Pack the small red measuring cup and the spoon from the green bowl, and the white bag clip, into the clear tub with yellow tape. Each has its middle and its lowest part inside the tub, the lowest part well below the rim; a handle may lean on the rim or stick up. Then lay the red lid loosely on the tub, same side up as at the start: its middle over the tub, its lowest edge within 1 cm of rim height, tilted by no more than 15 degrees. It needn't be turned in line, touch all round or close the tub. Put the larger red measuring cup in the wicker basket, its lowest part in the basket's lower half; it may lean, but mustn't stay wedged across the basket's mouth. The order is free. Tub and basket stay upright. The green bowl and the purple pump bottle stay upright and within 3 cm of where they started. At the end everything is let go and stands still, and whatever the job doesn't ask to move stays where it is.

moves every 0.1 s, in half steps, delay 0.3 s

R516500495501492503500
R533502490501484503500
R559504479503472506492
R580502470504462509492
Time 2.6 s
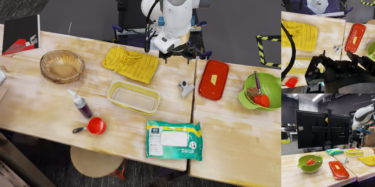C564 R540668373516598506598485486088e530584488

R568500471503468506494
R571500466505466507496
R573500462504462509500
R561500467502468508500
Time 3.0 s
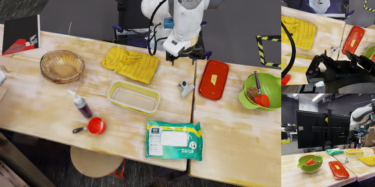C564 R550669372512599510599488500080e529583484

R569500465504464509495
R573500462504460509495
R559498466504466509500
R566500465505464512495
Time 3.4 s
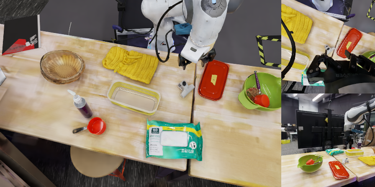C564 R560670369508599513598490516075e530580476

R572500464505460512495
R561498472506466510500
R568496471506464510495
R573496467508460511495
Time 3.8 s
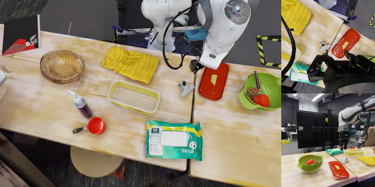C564 R570671365501599514594494533066e532579467

R559496471506466510500
R567496468506464510495
R574498465505460512495
R562496470506466510500
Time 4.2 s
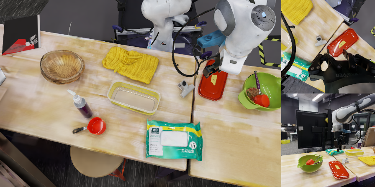C564 R581671361495599516587497549061e535579458

R570498467506464510495
R575498466508460511495
R563496468506466510500
R571496466505464512495
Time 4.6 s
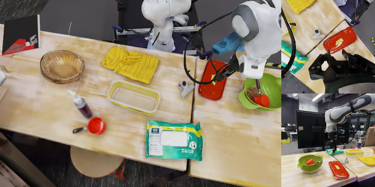C564 R591672358489598516578499563055e539579448

R576498464505460512495
R563496468504466509500
R571498466506466510496
R577498462506462510500
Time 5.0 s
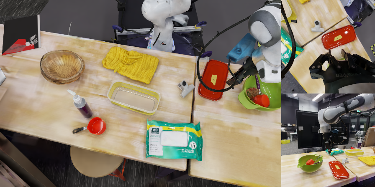C564 R601672355481597515565501576045e543582439

R564496466504468509500
R574496465506464510494
R575496463505462512495
R566496465504468509500
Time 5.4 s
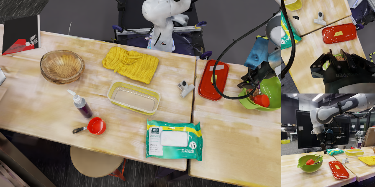C564 R611673351475596513551501586041e549585430

R565498467504470509495
R557496470504472509495
R552494471502474508500
R546494473503478506500
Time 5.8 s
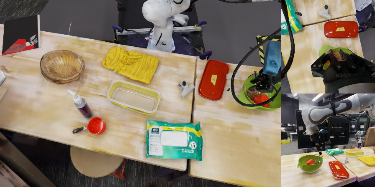C564 R621674348470595510536501593035e555591423

R537494477502484505500
R531492480502486505500
R525492484502488505500
R524492486502488505500
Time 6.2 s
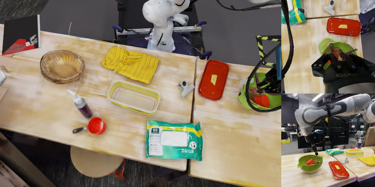C564 R627674345466594508525501597031e561595418

R524492486500488504500
R524492486500488504500
R518492487500490504500
R512492491501492503500
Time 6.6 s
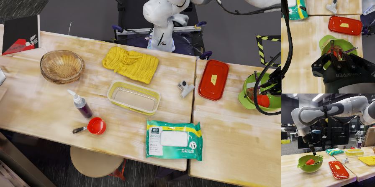C564 R631675344465593507520500598031e564599415

R507492492
R504492493
R501490494
R500490496
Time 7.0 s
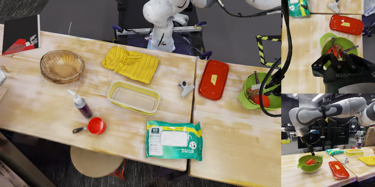C564 R633675343464593506516500599031e566600414

R502492496
R504496497
hold
hold
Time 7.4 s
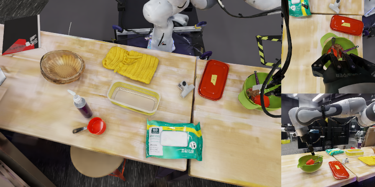C564 R633674342463593506515500599031e566601414

hold
hold
hold
hold
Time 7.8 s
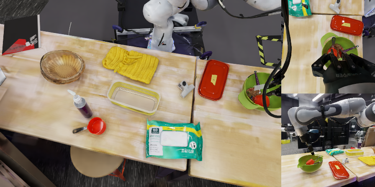C564 R633674342463593505515500599031e567602413

R487518502
R477534506
R467554507
R465562506
R462558507
R463546510
R469528511
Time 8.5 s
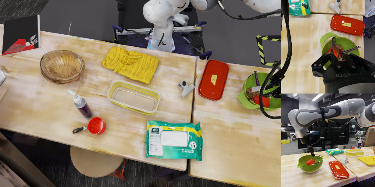C564 R631679342462592507515499599031e566601413

R474520511495502497500
R476516510495502497500
R476516510495504497500
R477518508495504497500
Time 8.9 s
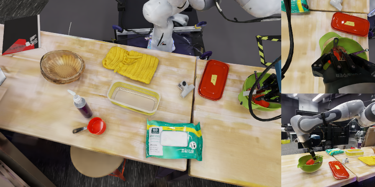C564 R629686342462592507514499599031e564601413

R477518508495504497500
R478520506495504497500
R478516506495504497500
R481510506495504497500
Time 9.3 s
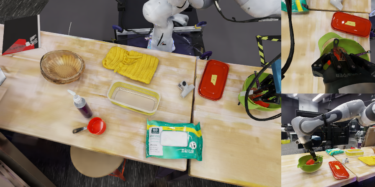C564 R627688343462592507514499599031e564600413

R482504504495504497500
R484500505495504497500
R485500506495504497500
R486500504495504497469
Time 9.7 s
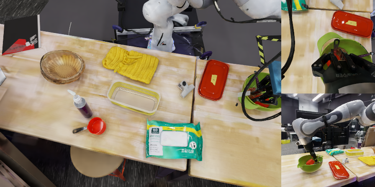C564 R627690343462592507514498599031e563600413

R485502508496504498469
R486504509498504499471
R492508511500502500481
R497508510502502501483
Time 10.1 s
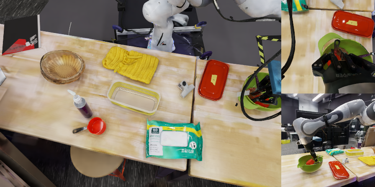C564 R626689342463593505515501599018e562598414

R500508509504502500483
R502508505504502500483
R503508504
R503508504
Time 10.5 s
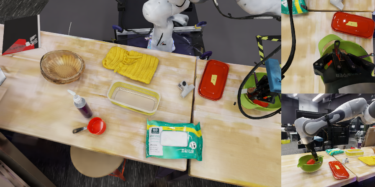C564 R624689343463593504515502599017e561597416

R504508502
R504508502
R504506502
R504506502
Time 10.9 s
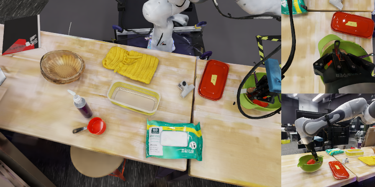C564 R624689344463593505516501599017e561597416

R504506502
R504506502
R504506502
R504506502
R504506502
R504506502
R504480502
R504456502
R499416502
R499378497499502502490
R487352495496510500490
R475340496494520499490
R456368497491532500490
R443398496490542501490
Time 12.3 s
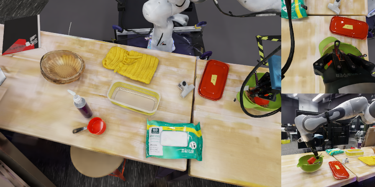C564 R623679344462592507519500598017e560595417

R432438495489548503490
R428464495489552503490
R424478498487554502490
R418484504487554502490
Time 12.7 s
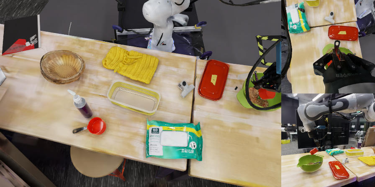C564 R616664344463592510537504593017e557592421

R419482506486554504490
R422480506485552503490
R425482505483552502490
R425482505481552501490
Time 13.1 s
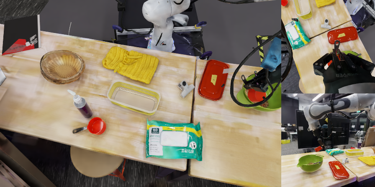C564 R604663344465592517561508579017e552590423

R423484504481552501490
R423484504483554502490
R425486505483554502490
R426486503483552502490
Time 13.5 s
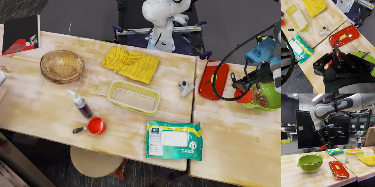C564 R593663344468592521580514559017e548586427

R426488503483552502490
R427488504483552502490
R427490504483552502490
R427492504483552502490
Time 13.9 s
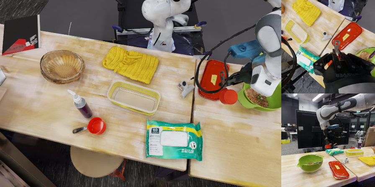C564 R581663344473593525592518534017e543584431

R428494502482552504490
R428494502482552504490
R430496503482552504490
R430496503483552502490
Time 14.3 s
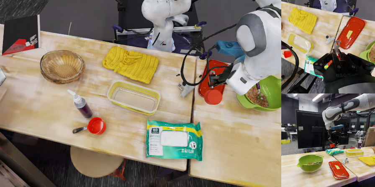C564 R569664344478594526598521506017e539582436

R431498501483552502490
R431498501483552502490
R431500501484552505490
R431502501484552505490
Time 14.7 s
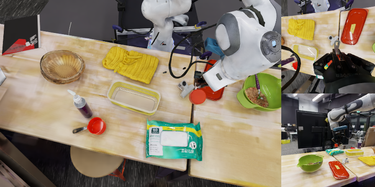C564 R558665345484595526595522478017e536580440

R432504500484552505490
R432504500484552505490
R430504499484552505490
R430506499484552505490
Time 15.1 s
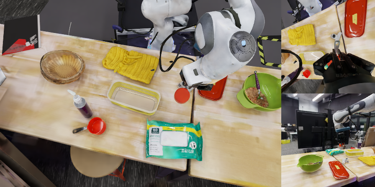C564 R546668345489596525584522451017e533580444

R430508499484552505490
R428508498484552505490
R429510496484552505490
R429510496484552505490
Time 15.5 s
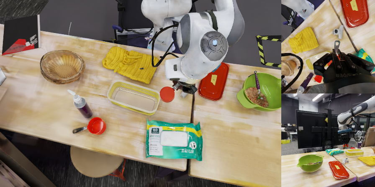C564 R535671345493597522567521429017e531579447

R431510497484552505490
R431510497484552505490
R431510497484552505490
R430510494484552505490
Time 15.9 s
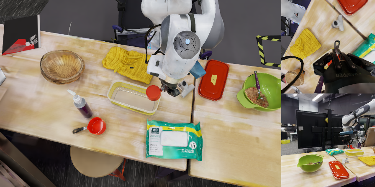C564 R523675345497598518544518412017e529579450

R430508494484552505490
R429508493485550506490
R429508493485550506490
R430510492485550506490
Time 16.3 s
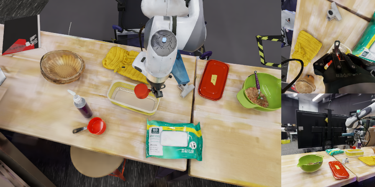C564 R512679346500599513517513402017e528579452

R431514492485550506490
R432518491485548506490
R444530490488540505490
R454534489491532504490
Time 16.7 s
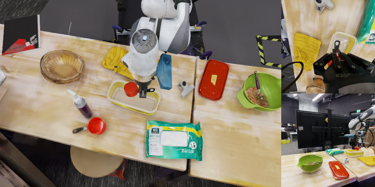C564 R500684346501600508490508401017e527579452

R466536486494524503490
R476528482494516503490
R484524483495510504490
R490518481495504504490
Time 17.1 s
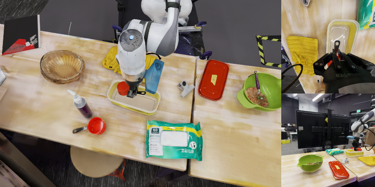C564 R493690347501600503470503405017e526579451

R494514481
R494510481
R493508483
R493508483
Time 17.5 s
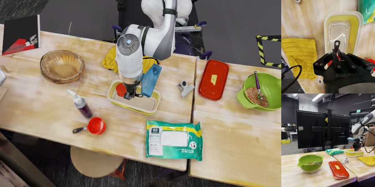C564 R491695347501600502465502406017e525579449

R493508483
R493504483
R493500483
R494494481
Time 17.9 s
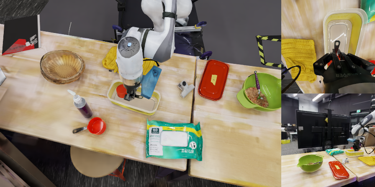C564 R491698347501600502465502406017e525579448

R494490481
R494490481
R494488481
R495490484
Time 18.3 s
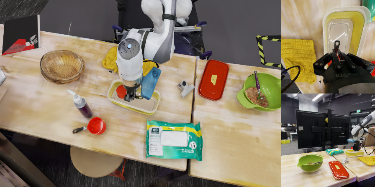C564 R491699347501600502465502406017e525579447

R496490486
R499494490
R499496493
hold
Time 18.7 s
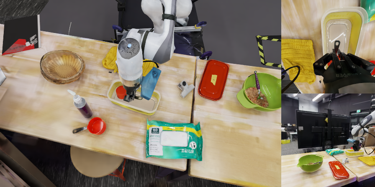C564 R490698346500600501465501406017e525579447

hold
R496502503
R497500505
R497500505
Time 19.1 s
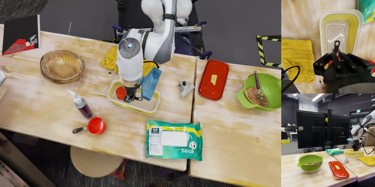C564 R491697344500600500466500406017e525579447

R498498504
R500498504
hold
hold
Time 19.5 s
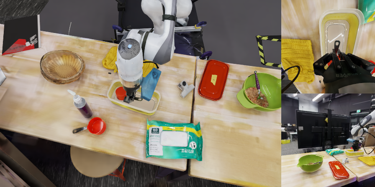C564 R490698344499600500466500406017e525580446

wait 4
R500498500500502500514
R500498500500502500511
R500498500500502500511
hold
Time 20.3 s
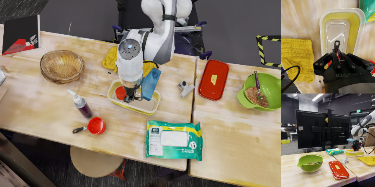C564 R490698345499600501466501406017e525580446

hold
hold
hold
hold
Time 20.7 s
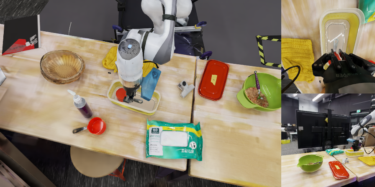C564 R490698345499600501466501406028e525580446

hold
hold
hold
hold
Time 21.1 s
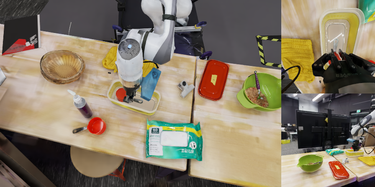C564 R490698345499600501466501406028e525579446

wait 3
R506476501500498500500
R512450502501494498500
R544422503502482496500
R573404503503468495500
R594418503503460495500
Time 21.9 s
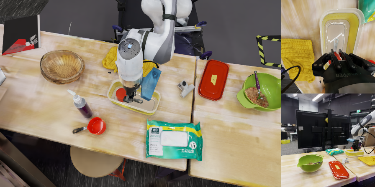C564 R491696345500600502466502406028e525579448

R601438502502456492500
R592462502502460492500
R592476502504458488500
R595482501504458488500
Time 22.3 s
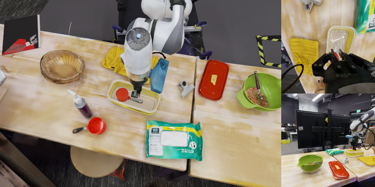C564 R502683346500600504480504402028e527579454

R590486498504462488500
R595484497504460488500
R599482497505458487500
R594482499505462487500
